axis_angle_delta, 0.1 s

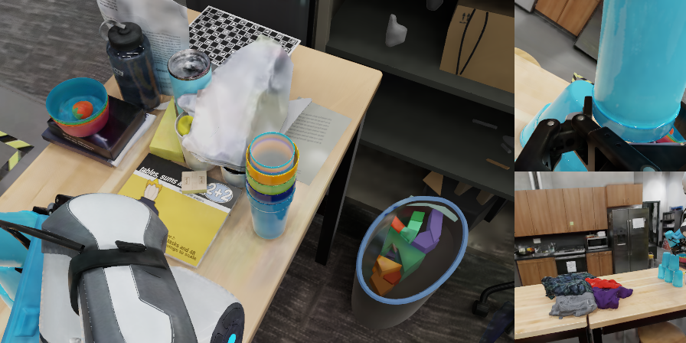R 342 546 307, 19 91 -36, 85 3 52, 74. Camera 145 159 910, 54 20 -82, 35 -94 0

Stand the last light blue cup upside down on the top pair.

position: -0.7 2.4 -2.6; rotation: 0.14 0.99 0.07 14.7; gripper: 5.3
